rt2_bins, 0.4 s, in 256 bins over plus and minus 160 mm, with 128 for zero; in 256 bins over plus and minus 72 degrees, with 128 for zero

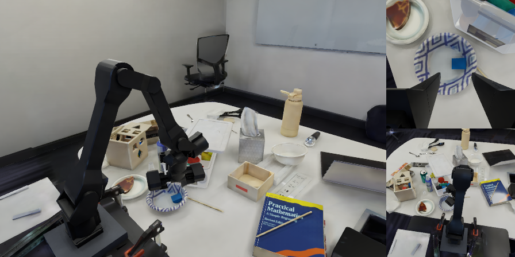R 320 52 94, 17 37 -91, 88 -47 -3, 50. Camera -104 -474 646, 63 64 -44, 70 -72 -3

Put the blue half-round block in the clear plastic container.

0 141 138 93 129 127 129 103
